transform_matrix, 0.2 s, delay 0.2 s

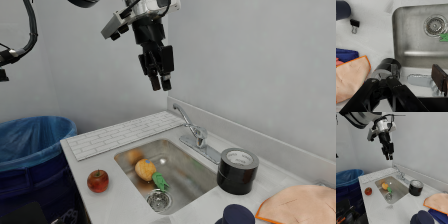R 503 25 329, 7 -23 -97, 22 95 -21, 54. Camera 165 -341 455, 65 66 -37, 71 -70 -1
matrix: -0.974 0.219 0.065 0.503 0.199 0.952 -0.231 0.025 -0.113 -0.212 -0.971 0.329; gripper: 0.054

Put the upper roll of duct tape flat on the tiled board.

matrix: -0.977 0.208 0.054 0.549 0.195 0.964 -0.182 -0.003 -0.090 -0.167 -0.982 0.298
